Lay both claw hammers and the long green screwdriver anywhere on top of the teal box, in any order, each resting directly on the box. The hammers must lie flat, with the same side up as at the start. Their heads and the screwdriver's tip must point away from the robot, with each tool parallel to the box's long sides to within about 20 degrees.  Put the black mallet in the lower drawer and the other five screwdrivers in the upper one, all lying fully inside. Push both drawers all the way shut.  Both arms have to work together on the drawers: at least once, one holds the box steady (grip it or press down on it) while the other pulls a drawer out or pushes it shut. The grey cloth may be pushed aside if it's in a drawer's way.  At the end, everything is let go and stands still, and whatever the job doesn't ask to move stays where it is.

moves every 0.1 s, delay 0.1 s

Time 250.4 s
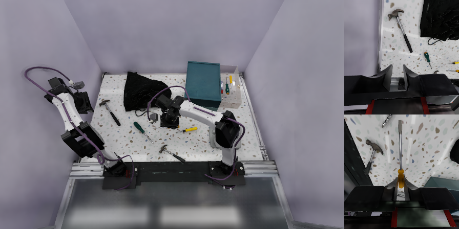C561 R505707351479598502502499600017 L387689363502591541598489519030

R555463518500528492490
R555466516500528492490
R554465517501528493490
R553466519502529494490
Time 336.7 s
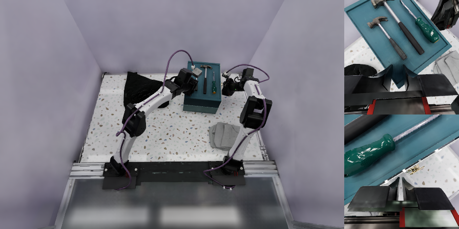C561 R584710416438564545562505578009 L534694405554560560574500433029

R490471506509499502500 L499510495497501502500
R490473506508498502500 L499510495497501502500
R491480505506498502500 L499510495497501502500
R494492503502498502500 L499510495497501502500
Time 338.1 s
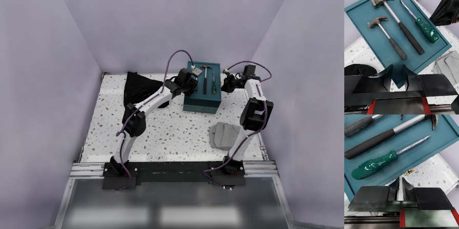C561 R582701417438560550562499578009 L534694405554560560574500433029

R496504499 L499510495497501502500
R496504499 L499510495497501502500
R508492493 L496493493497501502500
R520479486 L494475490497501502500
R531467479 L485461481498501502500
R542459474 L478449476
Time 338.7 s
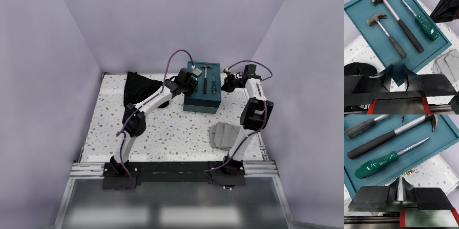C561 R582696417434557548559500580008 L532694402551565556574500432029

R538474476498502498500 L479444480502500497500
R534494478495504496500 L480440483504499495500
R524511481493504495500 L485440489506499493500
R520513485493505495500 L492438496509499490500
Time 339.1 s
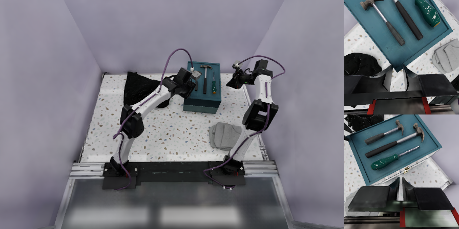C561 R588686414431553550558500581008 L527693395546573551573501432029

R520512489495505494500 L497434501512499488500
R521512490495505494500 L499431504513499486500
R518512491495505494500 L500429505514499485500
R518511492496505494500 L500428507514499485500
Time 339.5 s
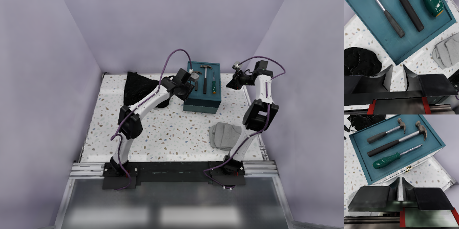C561 R588687412431554548558502582008 L524693392544576548573501432029

R515508495497504494500 L501428507514499485500
R509503497499503494500 L502431508514499485500
R504497500500501496500 L504432510515499485500
R501495501 L505432511515499484500
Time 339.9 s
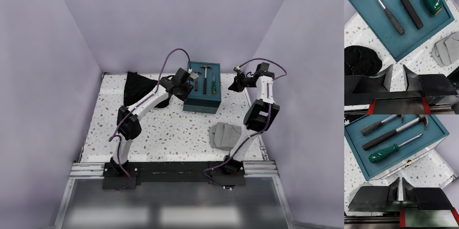C561 R592691411435559548561503579008 L522692390543577547573501432029

R500494501 L506432512515499484500
R499493502 L506433512515499484500
R499492502 L506434512515499484500
R498492502 L506436512515499485500
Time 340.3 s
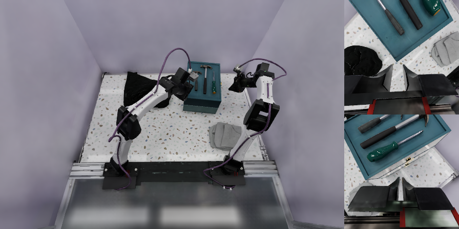C561 R593692410436560548561503579008 L522689390544575548573501432029

R499492502 L506444513514499486500
R499494502 L507458513511499489500
R499497501 L507476511507499492500
L507493508503500496500
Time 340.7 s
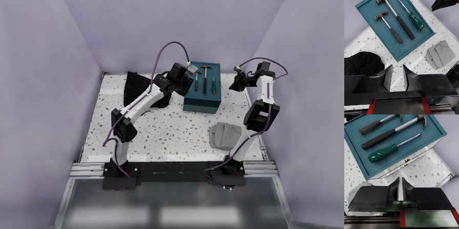C561 R593689411436560549561501579008 L524674391553563557573501432029

R498501500 L504504505
L501507503
L500509502
L500509502
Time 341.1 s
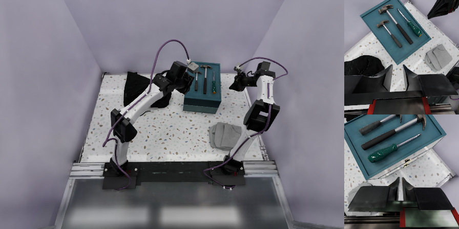C561 R593689411436560549561501579008 L525672392554561557573500431029

L499509502
L499509502
L499509501
L499509501
L499507501
L499505500
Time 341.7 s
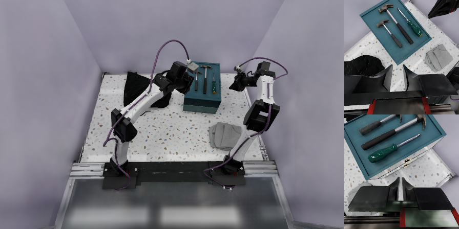C561 R593689411436560549561501579008 L525674393554562557573500431029

L499504500
L499502499
L500502499
L500502499
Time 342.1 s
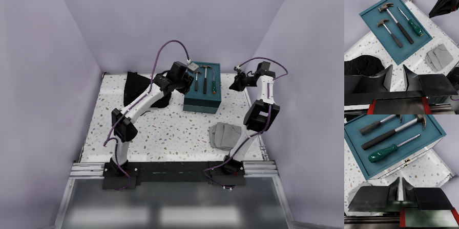C561 R593689411436559549561501579008 L525674393554562557573500431029

L500502499
L500502499
L499502499
L500502499
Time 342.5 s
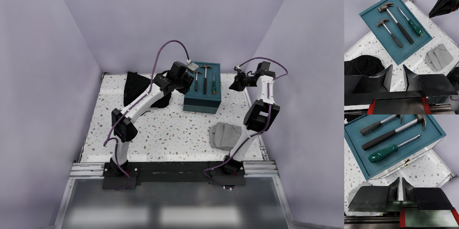C561 R593689411436559549561501579008 L525674393554562557573500431029

L500502499
L500502499
L500502499
hold
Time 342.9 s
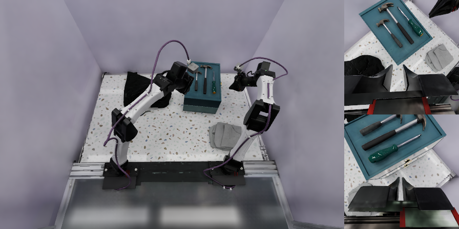C561 R593689411436559549561501579008 L525674393554562557573500431029

hold
hold
hold
hold
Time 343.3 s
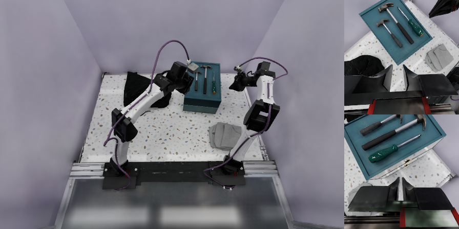C561 R593689411436559549561501579008 L525674393554562557573500431029

done
